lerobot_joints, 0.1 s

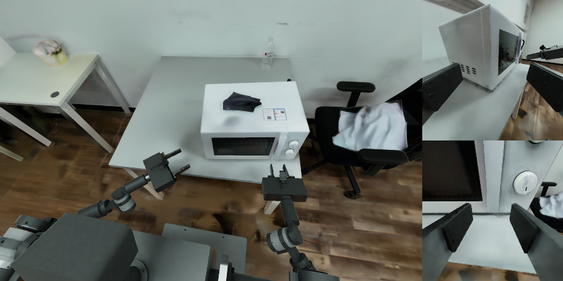R joints 89 -72 57 119 -27 -50 -138, 528 -349 842, 94 11 -33, 12 -99 0, 48. L joints -84 -69 146 -118 49 12 -55, 489 75 893, 64 -77 1, -77 -64 0, 86. Torso joints 474. Base. Camera 130 -188 1642, 53 17 -83, 18 -98 -9
{"right_j1.pos": 89.4, "right_j2.pos": -72.5, "right_j3.pos": 57.0, "right_j4.pos": 119.4, "right_j5.pos": -26.7, "right_j6.pos": -49.6, "right_j7.pos": -137.6, "right_grip.pos": 56, "left_j1.pos": -84.2, "left_j2.pos": -68.7, "left_j3.pos": 146.4, "left_j4.pos": -118.2, "left_j5.pos": 48.5, "left_j6.pos": 11.7, "left_j7.pos": -54.6, "left_grip.pos": 100, "t1.pos": 474.1, "forward.pos": 0.0, "left.pos": 0.0, "turn_left.pos": 0.0}

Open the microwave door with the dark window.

{"right_j1.pos": 97.9, "right_j2.pos": -70.9, "right_j3.pos": 55.7, "right_j4.pos": 114.7, "right_j5.pos": -17.4, "right_j6.pos": -54.3, "right_j7.pos": -139.2, "right_grip.pos": 54, "left_j1.pos": -84.2, "left_j2.pos": -68.7, "left_j3.pos": 146.4, "left_j4.pos": -118.2, "left_j5.pos": 48.5, "left_j6.pos": 11.7, "left_j7.pos": -54.6, "left_grip.pos": 100, "t1.pos": 474.1, "forward.pos": 0.1, "left.pos": 0.0, "turn_left.pos": 0.0}
